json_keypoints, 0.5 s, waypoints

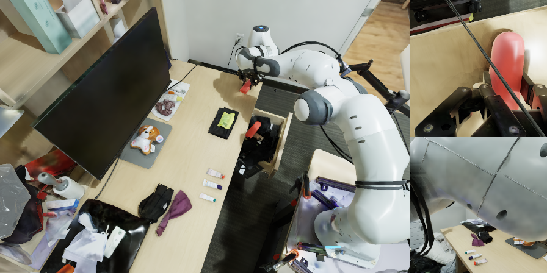R 560 -553 13, -1 0 -100, -100 9 1, 38. Camera 365 322 921, 24 -45 -86, -88 -47 0
{"arm": {"points": [560.8, -552.4, 133.3, 589.0, -555.4, 13.1, 531.3, -550.2, 13.4]}}

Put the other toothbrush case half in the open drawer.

{"arm": {"points": [554.2, -543.2, 156.0, 563.6, -544.0, 36.0, 543.7, -542.1, 36.1]}}
